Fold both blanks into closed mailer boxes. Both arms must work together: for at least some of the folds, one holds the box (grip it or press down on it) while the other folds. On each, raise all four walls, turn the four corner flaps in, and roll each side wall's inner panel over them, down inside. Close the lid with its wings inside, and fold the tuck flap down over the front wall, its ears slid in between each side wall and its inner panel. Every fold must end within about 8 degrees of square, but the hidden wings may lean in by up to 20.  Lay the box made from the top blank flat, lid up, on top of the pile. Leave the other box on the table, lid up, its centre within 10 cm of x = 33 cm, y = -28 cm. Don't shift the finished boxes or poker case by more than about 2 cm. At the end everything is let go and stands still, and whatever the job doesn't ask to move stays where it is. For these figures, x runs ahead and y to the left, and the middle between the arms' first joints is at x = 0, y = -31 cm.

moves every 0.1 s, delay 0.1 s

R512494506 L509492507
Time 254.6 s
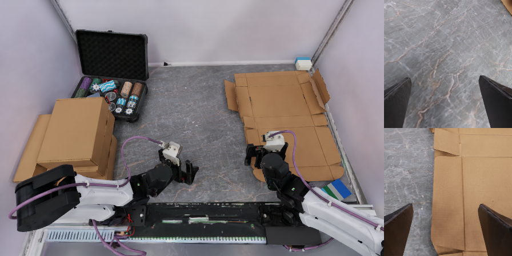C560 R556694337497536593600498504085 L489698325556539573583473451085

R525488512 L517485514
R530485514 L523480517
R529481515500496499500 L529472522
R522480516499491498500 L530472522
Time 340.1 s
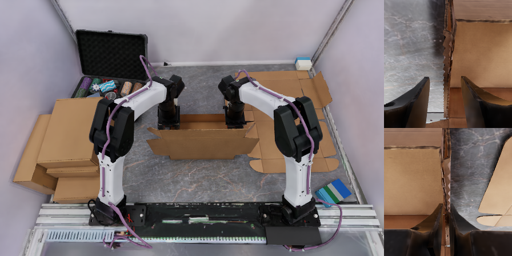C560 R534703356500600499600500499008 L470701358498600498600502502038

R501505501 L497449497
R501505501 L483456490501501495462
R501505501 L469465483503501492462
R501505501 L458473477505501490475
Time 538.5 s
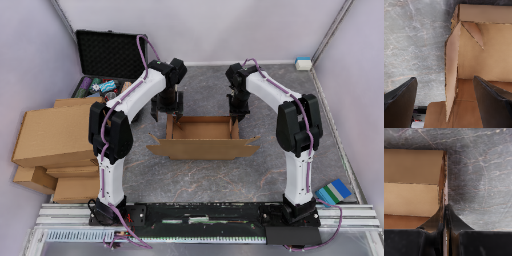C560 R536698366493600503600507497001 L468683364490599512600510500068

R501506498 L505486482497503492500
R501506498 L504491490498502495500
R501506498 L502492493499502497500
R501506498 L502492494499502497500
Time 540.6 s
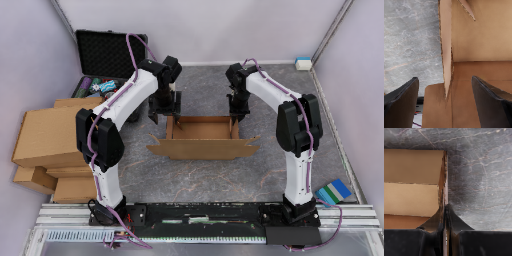C560 R536698366493600503600507497001 L469677358499599510600501497066

R501506498 L506503518500499502519
R501506498 L509503527500498502514
R501506498 L510506530499498503500
R501506498 L508518527499498504500
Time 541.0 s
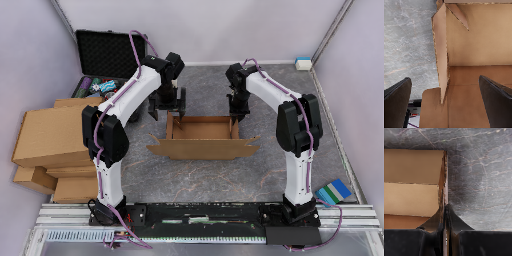C560 R536698366493600503600507497001 L472677363499599511600501497084

R501506498 L506530524499498505500
R501506498 L502532516499499505500
R501506498 L501537514500499505500
R501506498 L502541513502499504500
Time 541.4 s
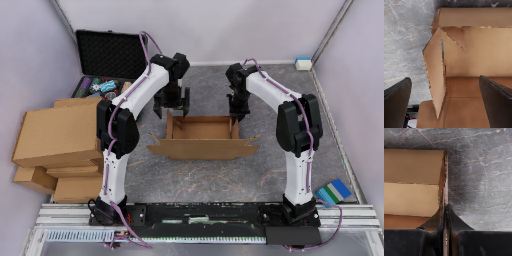C560 R536698366493600503600507497001 L474685368495600507600505497084

R501506498 L500542508503499504500
R501506498 L499543505502498505500
R501506498 L498534505503498506500
R501506498 L500525505504498506500
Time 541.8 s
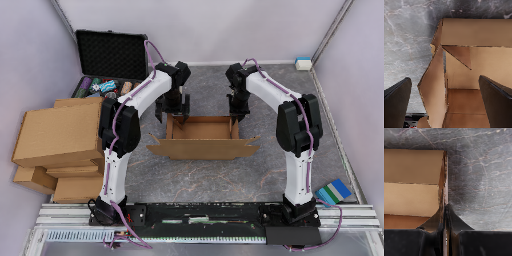C560 R536698366493600503600507497001 L473694368492599507600508498084

R501506498 L495516504504499510500
R501506498 L490511501503499514500
R501506498 L485507499502499518500
R501506498 L481504497501498520500
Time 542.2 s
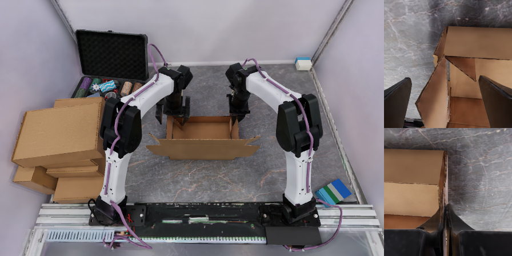C560 R536698366493600503600508497001 L471697369486598510599515497084

R501506498 L479502496500498520500
R501506498 L478501497501497519500
R501506498 L480502499501497516500
R501506498 L482503501502497514500
